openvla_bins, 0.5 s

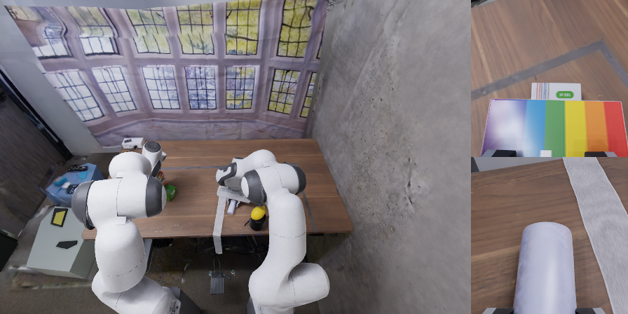R -16 275 1217, -14 95 29, -97 -19 16, 31. L -467 93 1142, -36 49 79, 39 -69 61, 37. Camera 1117, 1 -66 -75

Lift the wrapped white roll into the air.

114 88 108 127 179 184 90 138 109 112 127 130 124 118
